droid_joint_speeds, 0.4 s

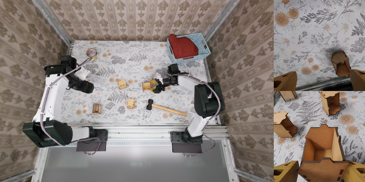R joints 13 115 66 -26 -62 -61, 332 -78 71, -9 88 -46, 98 -1 -21, 51. L joints 6 86 77 -76 2 22, 271 333 173, 7 -3 -100, -26 -97 1, 66. Camera 23 21 850, 33 0 -94, 2 -100 1

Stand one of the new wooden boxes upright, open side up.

[-0.01, 0.33, -0.17, 0.52, -0.04, 0.03, 0.57, 0.00, 0.00, 0.00, 0.00, 0.00, 0.00, 0.28]
